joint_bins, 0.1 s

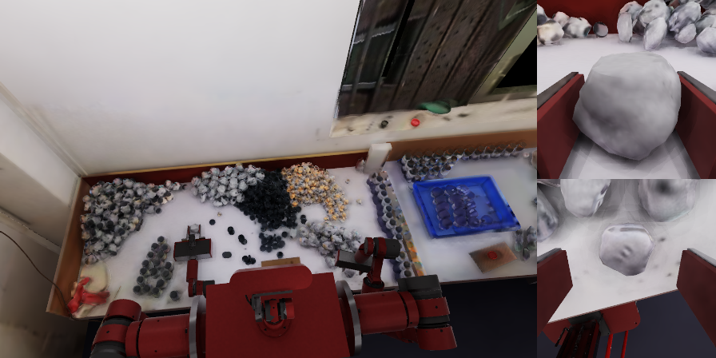R joints 102 -89 -80 -128 -2 139 6, 222 -344 68, 0 -1 -100, -31 -95 1, 63. L joints -67 -117 92 -97 31 -7 -3, 499 315 15, 99 1 -15, 1 -100 -1, 45. Camera -105 7 1372, 52 -4 -85, -10 -99 -2

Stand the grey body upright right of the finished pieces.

128 128 128 128 128 128 128 176 128 128 129 127 129 129 128 0
